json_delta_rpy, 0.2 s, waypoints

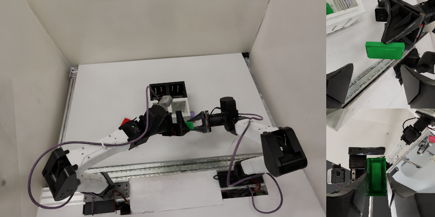R 212 -90 176, 8 97 -22, -80 -7 -60, 31. L 192 -40 193, 44 -71 -55, -40 -70 59, 84. Camera -184 49 966, 53 -3 -85, -10 -100 -2

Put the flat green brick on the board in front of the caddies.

{"right": {"position": {"x": -0.1, "y": 0.2, "z": -0.1}, "rotation": {"roll": 0.0, "pitch": 0.0, "yaw": 0.1}, "grip": 0.24}, "left": {"position": {"x": 1.0, "y": -2.8, "z": 11.7}, "rotation": {"roll": -1.6, "pitch": -1.0, "yaw": 0.0}, "grip": 0.98}}
